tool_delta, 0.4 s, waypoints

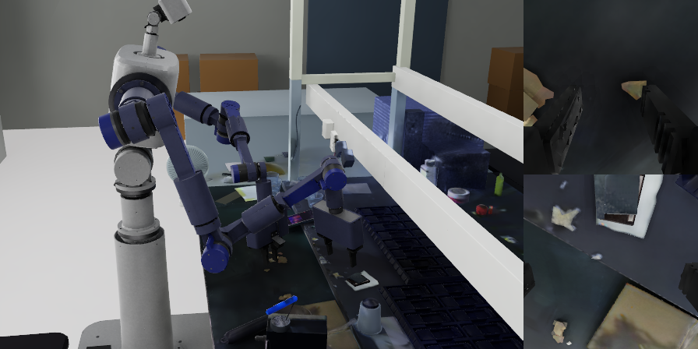R 220 770 1450, 16 98 12, 61 -1 -79, 82. L 26 861 1603, 9 99 -7, -66 0 -75, 33. Camera 869, 0 34 94, 100 0 0

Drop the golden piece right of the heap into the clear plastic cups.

R501500501500500499499 L507513503500500500501
